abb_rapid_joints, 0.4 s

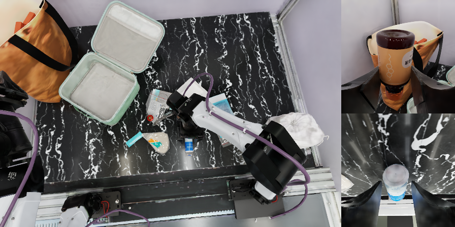R joints 40 117 76 -57 -7 44, 203 -72 18, -18 1 -98, -6 -100 0, 48. L joints 8 57 45 23 -14 7, 359 409 367, 91 39 17, 40 -91 -8, 45. Camera 146 3 768, 22 -2 -97, -9 -100 0
T_ROB_R: MoveAbsJ [40.4,116.9,76.0,-57.0,-6.9,43.5], vmax, fine, tool0;
T_ROB_R: g_MoveTo 47.6;
T_ROB_L: MoveAbsJ [8.0,57.4,44.9,22.6,-14.1,6.8], vmax, fine, tool0;
T_ROB_L: g_MoveTo 44.5;

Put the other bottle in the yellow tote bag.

T_ROB_R: g_MoveTo 48.3;
T_ROB_L: MoveAbsJ [17.7,65.4,49.0,38.5,-4.9,1.6], vmax, fine, tool0;
T_ROB_L: g_MoveTo 0.0;
